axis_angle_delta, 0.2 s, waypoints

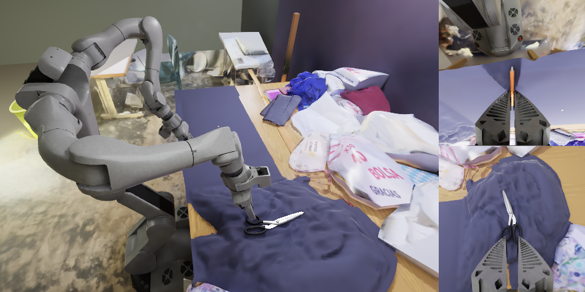R 576 -373 164, 29 -2 -96, -8 -100 0, 30. L 427 151 23, 51 -6 -86, 13 99 0, 7. Camera 380 -853 938, 12 73 -67, 99 -17 0

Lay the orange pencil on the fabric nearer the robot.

right position: 0.0 0.0 0.0; gripper: 3.1
left position: 0.1 -0.1 0.0; rotation: 0.04 -0.01 -1.00 0.4; gripper: 2.2
